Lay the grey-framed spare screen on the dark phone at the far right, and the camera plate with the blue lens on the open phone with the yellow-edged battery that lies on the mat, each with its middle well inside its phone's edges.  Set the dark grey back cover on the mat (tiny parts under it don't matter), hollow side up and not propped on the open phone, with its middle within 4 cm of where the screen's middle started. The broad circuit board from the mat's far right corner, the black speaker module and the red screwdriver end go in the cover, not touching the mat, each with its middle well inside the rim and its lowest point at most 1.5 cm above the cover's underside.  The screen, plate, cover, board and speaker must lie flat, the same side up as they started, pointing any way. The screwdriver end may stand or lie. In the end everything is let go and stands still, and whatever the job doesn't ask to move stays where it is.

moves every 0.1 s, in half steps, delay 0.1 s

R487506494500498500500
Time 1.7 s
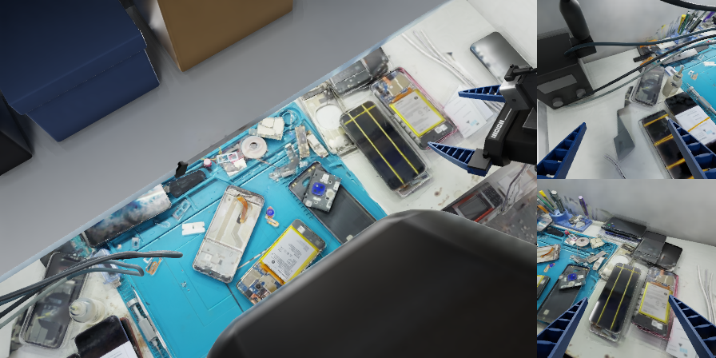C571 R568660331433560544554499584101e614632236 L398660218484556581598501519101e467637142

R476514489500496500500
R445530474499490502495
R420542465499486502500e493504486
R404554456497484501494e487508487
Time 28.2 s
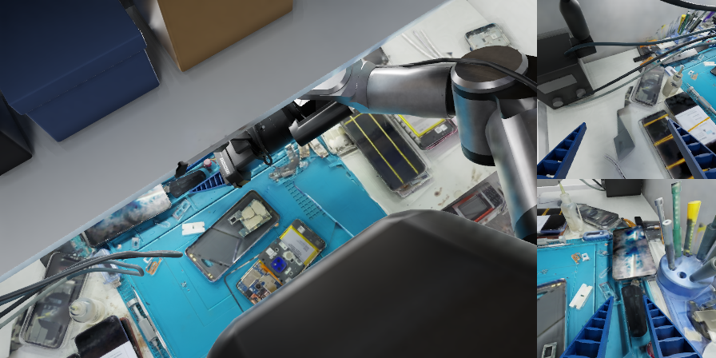C571 R460692314421549463457500590036e564620315 L398660218484556581598501519101e467637142

R489498502
hold
hold
hold
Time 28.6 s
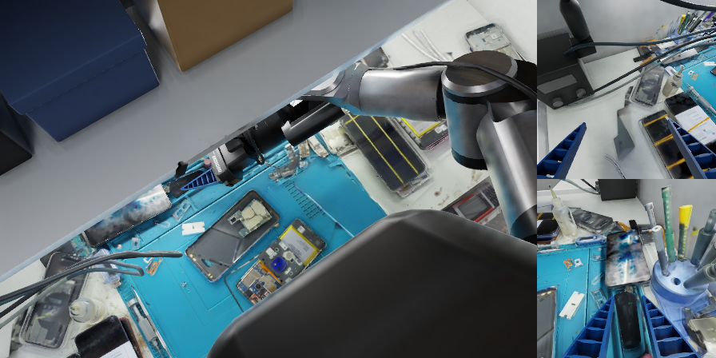C571 R457692315420548464459500591034e562621314 L398660218484556581598501519101e467637142

hold
R503510499
R507518500
R507524497
R504524498
R501518498
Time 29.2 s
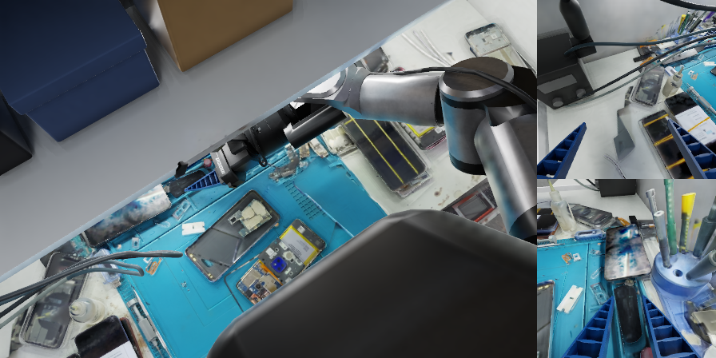C571 R458695315420548464459499591034e562623313 L398660218484556581598501519101e467637142

R501514498
R499508497
R499506497
R498504499
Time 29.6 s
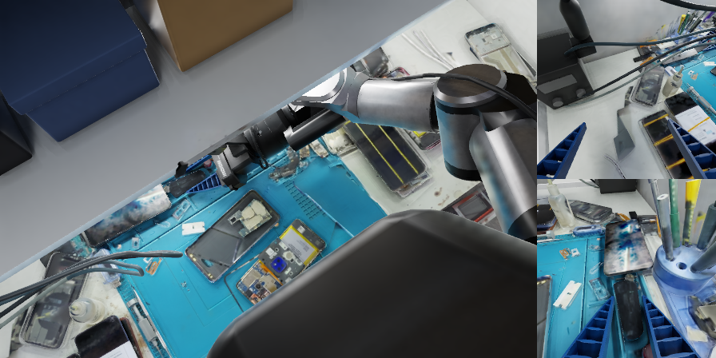C571 R459698315420548464459500591034e561625312 L398660218484556581598501519101e467637142

R498504499
R499504497500498500479
R499504497500500500479
R497502501501500498484
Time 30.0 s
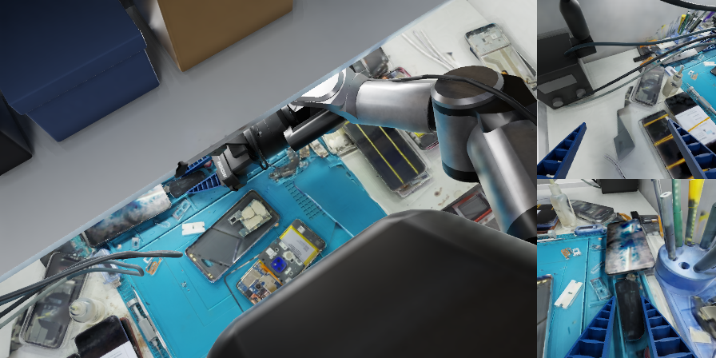C571 R459698315420548463458500591031e560625312 L398660218484556581598501519101e467637142

R499502502501500498484
R499502502501500498484
hold
hold
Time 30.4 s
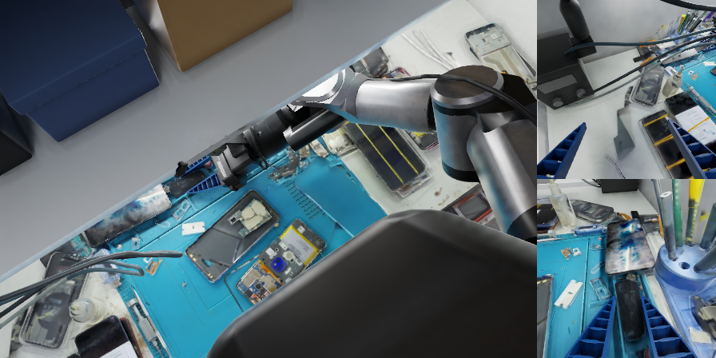C571 R459698315421548463458500591031e560625312 L398660218484556581598501519101e467637142

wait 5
R500500500500502500514
R500498500
R500496500500500500496
R501496503500500500490
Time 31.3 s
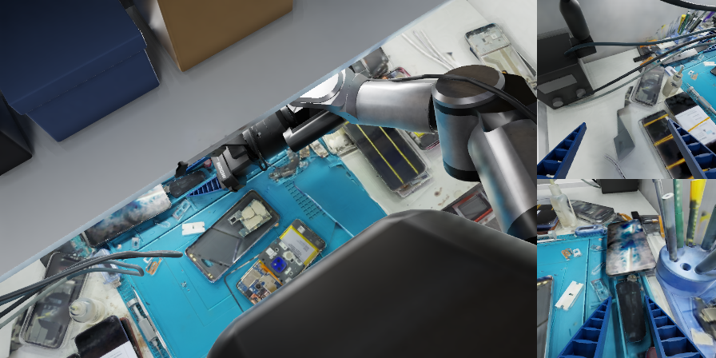C571 R458698314420548463458500591039e560625312 L398660218484556581598501519101e467637142

R501498503500500500492
R499498502
R499500502
R499502502
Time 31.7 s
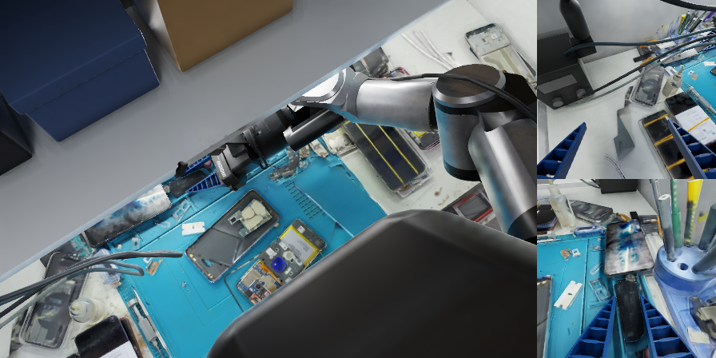C571 R459698315420548464458500591030e560625312 L398660218484556581598501519101e467637142

R498502499500500500483
R498502499500500500483
R499502497500500500487
R501502498500500500487
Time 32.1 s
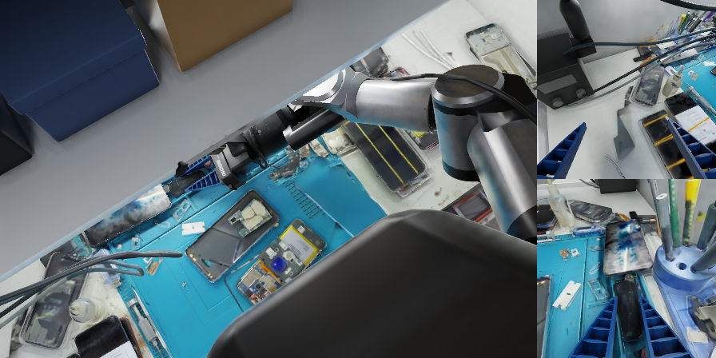C571 R458698315420548464459500591026e560625312 L398660218484556581598501519101e467637142

R501502498500500500487
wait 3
R503498502
R507496504
R508492505
R508486505
R505472503
R502458501
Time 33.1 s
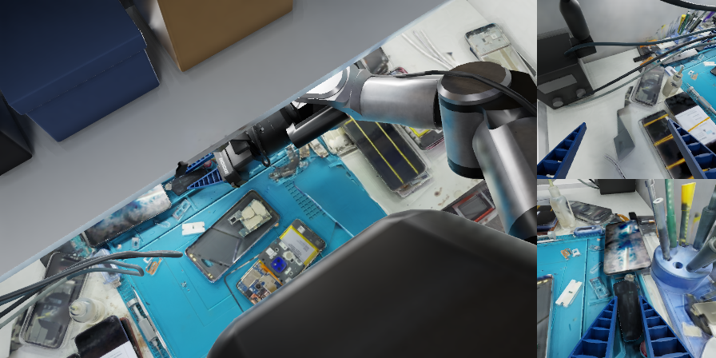C571 R460696316420548464459500591026e562623313 L398660218484556581598501519101e467637142

R508462488
R518472473
R535484439
R545488417
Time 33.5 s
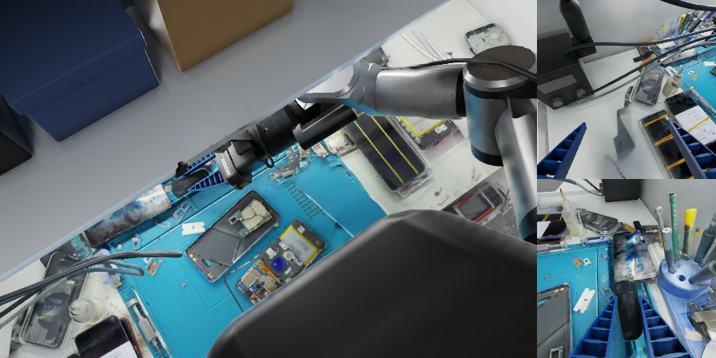C571 R462690311420548464459499591026e569619315 L398660218484556581598501519101e467637142

R553496401
R553500401
R546504415
R537504429
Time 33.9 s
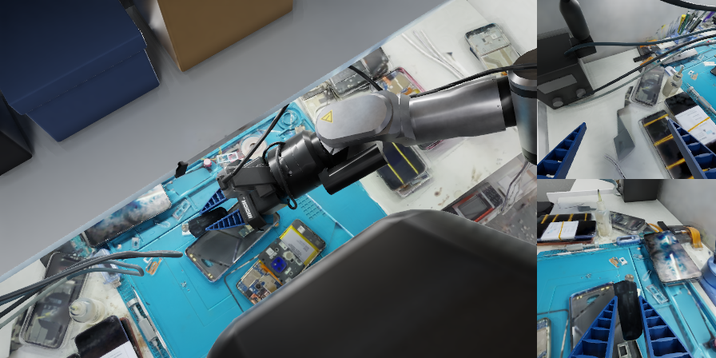C571 R471689293420548464459499591026e581617313 L398660218484556581598501519101e467637142

R524504456
R516504472
R507502493
hold
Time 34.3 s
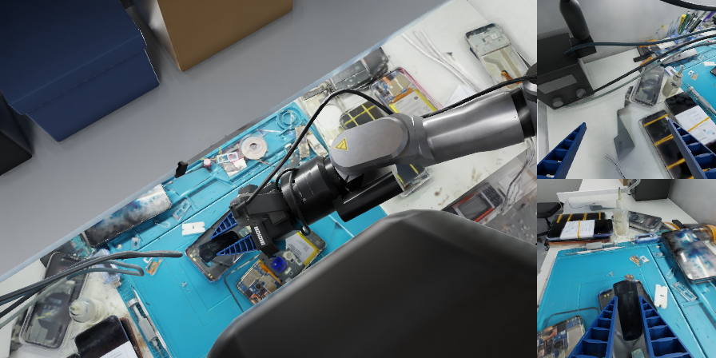C571 R475690284420548464458500591026e586617312 L398660218484556581598501519101e467637142

hold
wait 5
R498516499500502500490
R498532499
R499536497
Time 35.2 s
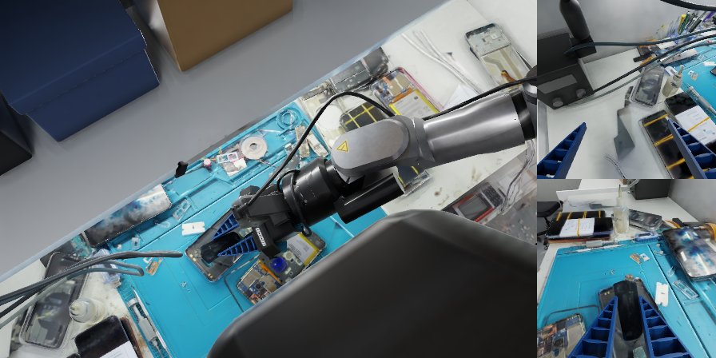C571 R476692284420548464459500591026e586618311 L398660218484556581598501519101e467637142

R499528497
R499516497500502500514
R498508499500502500510
R497484501500502500506
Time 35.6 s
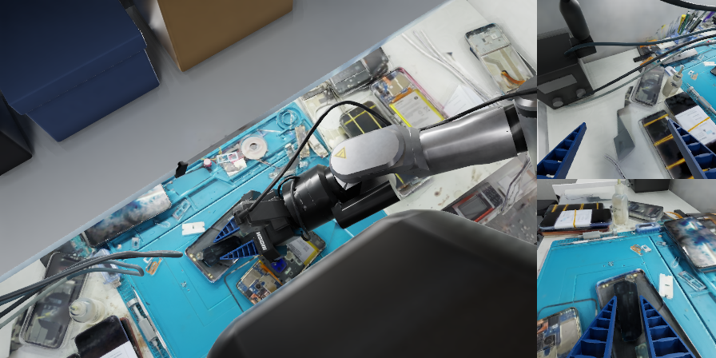C571 R476696284420549465460500592031e586621309 L398660218484556581598501519101e467637142

R496464499
R493454522502510497500
R491454542503520495500
R485468574504534491500
